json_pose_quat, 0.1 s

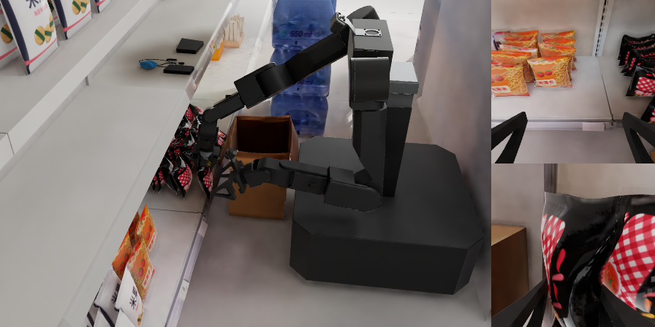R 550 -54 210, 13 8 -99, 98 11 14, 47. L 436 232 363, 91 1 -41, 0 -100 -1, 100. Camera 155 1563 1371, 12 -82 -56, -99 -14 0
{"right": {"position": [0.550, -0.054, 0.210], "rotation": [0.021, 0.662, 0.746, 0.073], "gripper": 0.047}, "left": {"position": [0.436, 0.232, 0.363], "rotation": [0.007, -0.839, 0.003, -0.544], "gripper": 0.100}}

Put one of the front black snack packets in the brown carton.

{"right": {"position": [0.558, -0.052, 0.219], "rotation": [0.023, 0.664, 0.743, 0.082], "gripper": 0.046}, "left": {"position": [0.436, 0.233, 0.365], "gripper": 0.099}}
